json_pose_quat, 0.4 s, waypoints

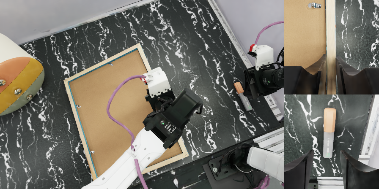R 212 -445 80, 34 1 -94, 1 -100 -1, 46. L 298 -123 109, 77 -12 -62, 0 -98 19, 15. Camera 142 2 757, 27 -10 -96, -35 -94 0
{"right": {"position": [0.212, -0.445, 0.080], "rotation": [0.006, -0.985, -0.002, -0.171], "gripper": 0.046}, "left": {"position": [0.298, -0.123, 0.109], "rotation": [0.086, 0.899, 0.043, 0.427], "gripper": 0.015}}

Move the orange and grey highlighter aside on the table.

{"right": {"rotation": [0.009, -0.986, -0.002, -0.165], "gripper": 0.047}, "left": {"position": [0.294, -0.126, 0.093], "rotation": [0.053, 0.902, 0.032, 0.428], "gripper": 0.000}}
